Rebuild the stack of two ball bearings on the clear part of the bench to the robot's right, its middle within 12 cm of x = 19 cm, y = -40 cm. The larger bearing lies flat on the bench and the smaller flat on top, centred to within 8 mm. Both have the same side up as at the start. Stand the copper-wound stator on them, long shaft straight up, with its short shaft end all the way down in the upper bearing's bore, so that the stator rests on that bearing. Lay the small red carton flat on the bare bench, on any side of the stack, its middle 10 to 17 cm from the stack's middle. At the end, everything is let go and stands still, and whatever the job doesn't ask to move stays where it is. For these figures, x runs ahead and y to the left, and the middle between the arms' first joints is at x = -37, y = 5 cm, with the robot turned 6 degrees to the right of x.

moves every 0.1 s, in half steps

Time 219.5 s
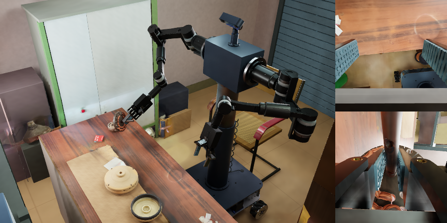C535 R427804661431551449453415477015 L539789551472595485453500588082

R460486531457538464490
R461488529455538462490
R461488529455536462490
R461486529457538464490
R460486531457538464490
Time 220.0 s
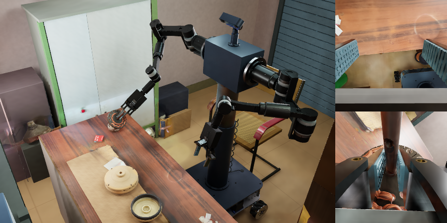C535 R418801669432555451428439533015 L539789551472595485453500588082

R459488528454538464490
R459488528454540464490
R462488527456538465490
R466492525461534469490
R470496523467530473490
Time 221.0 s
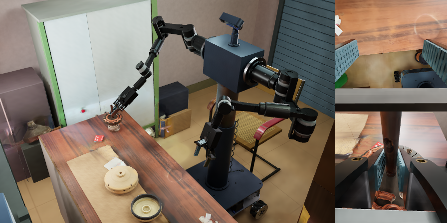C535 R405801678433557453442499581015 L539789551472595485453500588082

R502510497
R501506498
hold
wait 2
R500504500
R499508502
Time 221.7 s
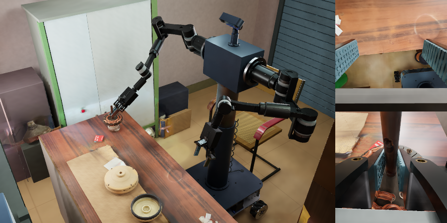C535 R405803678433558453442500581015 L539789551472595485453500588082

R498514503
R499518502
R499518502
R502518501
R500518500
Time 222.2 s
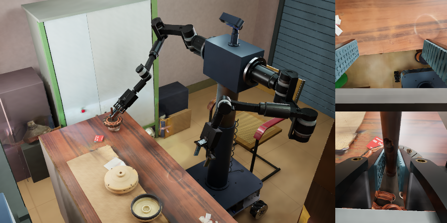C535 R405807679433558453442500581015 L539789551472595485453500588082

R500518500
R500512500
R500508500
R500504500
hold
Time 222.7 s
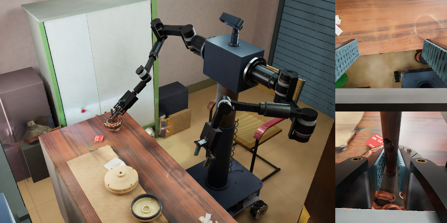C535 R404810679433558453442500581015 L539789551472595485453500588082

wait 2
R502504501
R504506501
R506510502
R506512502
R504510501
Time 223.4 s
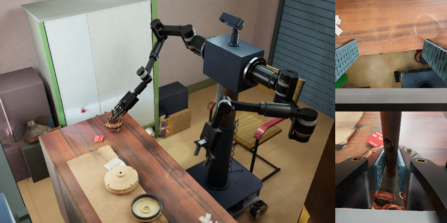C535 R405811679433557453442500581015 L539789551472595485453500588082

R501506498
R500504500
hold
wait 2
R500502500500500500524
R500502500500500500524
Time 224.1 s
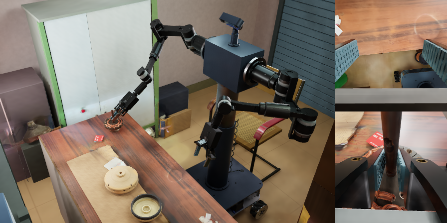C535 R405811678433557452442500581023 L539789551472595485453500588082

R501500498500500500522
R500500500500500500507
hold
hold
hold
R502496508501502498531
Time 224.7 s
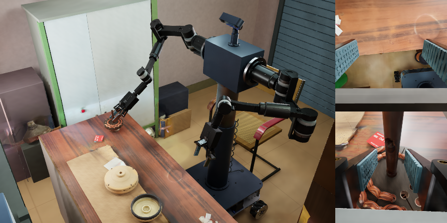C535 R406812678434557452441500581040 L539789551472595485453500588082

R503494517504502498531
R514484522504502493523
R523474523507502490506
R530466523509502487500
R535462526508502484500
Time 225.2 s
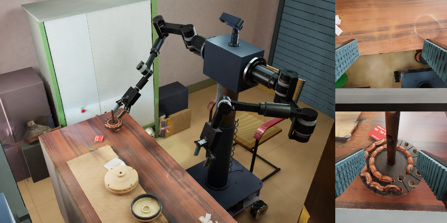C535 R412806683438566457442499581067 L539789551472595485453500588082

R534464525507502486500
R528468524506502487500
R519476515506500492500
R512484511503500495500
R507492504
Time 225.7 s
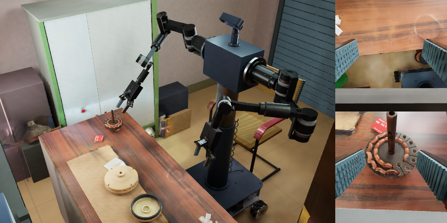C535 R418800688444573461442499581067 L539789551472595485453500588082

hold
hold
hold
hold
hold
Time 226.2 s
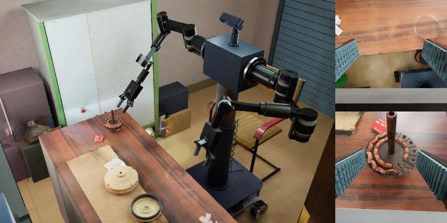C535 R418800688444573461442499581067 L539789551472595485453500588082

hold
hold
hold
hold
hold
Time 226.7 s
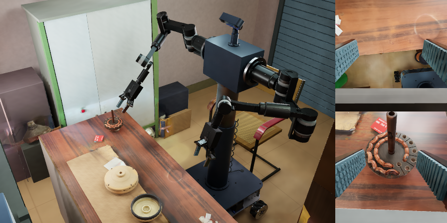C535 R418800688444573461442499581067 L539789551472595485453500588082

hold
hold
hold
hold
hold
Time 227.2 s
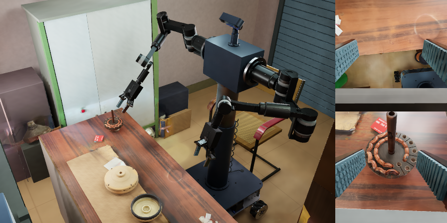C535 R418800688444573461442499581067 L539789551472595485453500588082

done
